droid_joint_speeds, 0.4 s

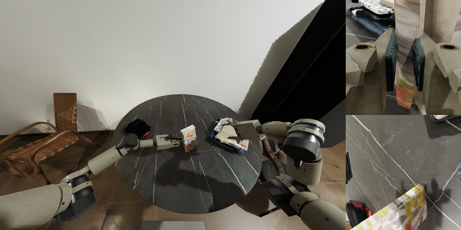R joints 160 -85 62 108 30 -111 -73, 567 -320 212, 62 29 -73, -62 -37 -69, 75. L joints -133 -101 139 -64 -83 30 63, 573 -74 125, 24 -96 -16, -96 -26 8, 11. Base. Camera 167 -1 650, 79 0 -62, 0 -100 0

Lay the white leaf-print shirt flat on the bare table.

[0.00, 0.00, 0.00, 0.00, 0.00, 0.00, 0.00, 0.00, -0.09, 0.13, 0.21, -0.20, 0.10, -0.12, -0.38, 1.00, 0.000, 0.000, 0.000]
